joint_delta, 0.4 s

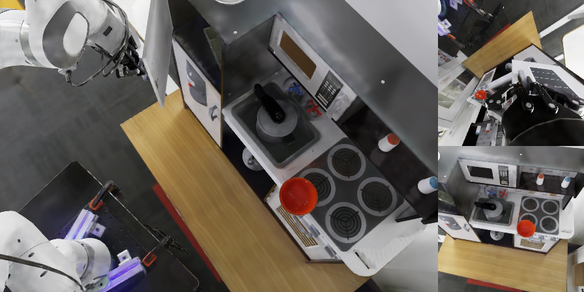R joints 0 -16 23 -128 -10 120 69, 478 162 273, 22 -20 -96, 68 73 1, 20. Camera 269 -296 1056, 23 21 -95, 67 -74 0

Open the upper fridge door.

R507594626622463361844480
